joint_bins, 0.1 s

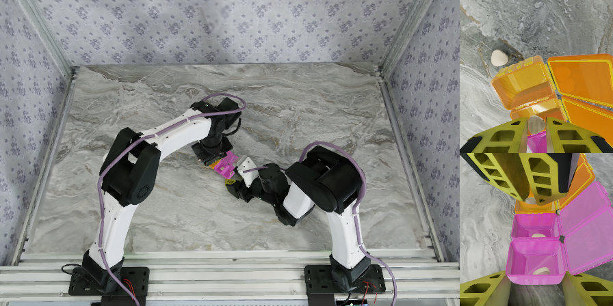R joints 39 118 27 66 -11 -5, 301 -20 12, 57 71 -42, 78 -63 -1, 38. L joints -40 126 99 -60 -3 -68, 345 40 39, 7 1 -100, 50 -87 3, 11. Camera -164 -15 963, 50 0 -87, -1 -100 -1

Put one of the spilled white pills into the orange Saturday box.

128 128 128 128 128 128 0 128 128 127 129 128 128 1
